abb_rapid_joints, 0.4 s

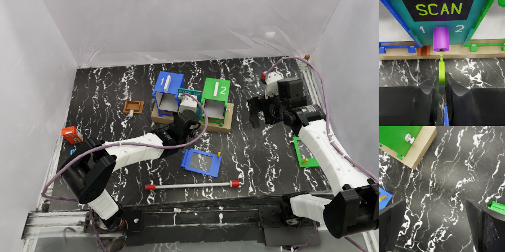R joints 11 68 60 -37 -6 -6, 312 -231 201, 67 23 -71, 33 -94 0, 89. L joints -49 93 53 4 -32 -19, 336 38 121, 85 -17 -50, -22 -98 -4, 6. Camera -184 18 967, 51 1 -86, -2 -100 -3
T_ROB_R: MoveAbsJ [10.5,68.4,59.7,-36.6,-6.1,-6.0], vmax, fine, tool0;
T_ROB_R: g_MoveTo 89.1;
T_ROB_L: MoveAbsJ [-49.4,93.3,53.0,3.5,-32.2,-19.1], vmax, fine, tool0;
T_ROB_L: g_MoveTo 6.4;

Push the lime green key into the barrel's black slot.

T_ROB_R: g_MoveTo 89.4;
T_ROB_L: MoveAbsJ [-49.1,94.0,53.5,4.1,-31.5,-18.8], vmax, fine, tool0;
T_ROB_L: g_MoveTo 0.0;
